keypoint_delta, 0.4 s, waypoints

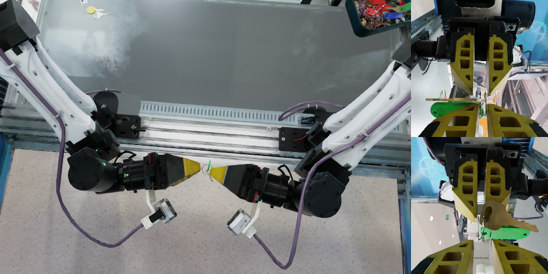R -22 517 48, 99 -3 13, 3 100 0, 12. L 20 515 38, -96 1 29, -2 -100 -4, 5. Camera 752, 0 98 20, 100 0 0

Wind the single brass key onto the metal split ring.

R500499501500506499499497499 L501501504503506508503495507
